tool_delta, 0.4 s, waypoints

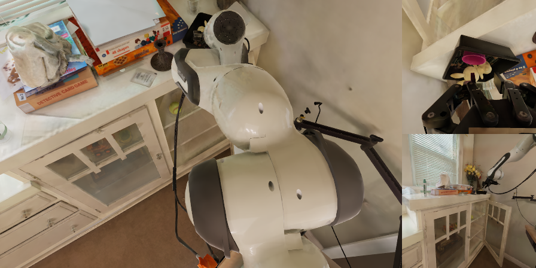R 40 646 685, -6 72 69, -100 -6 -2, 40. Camera 1138, 0 90 44, 100 0 0

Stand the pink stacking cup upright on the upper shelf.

R516511571504510514492
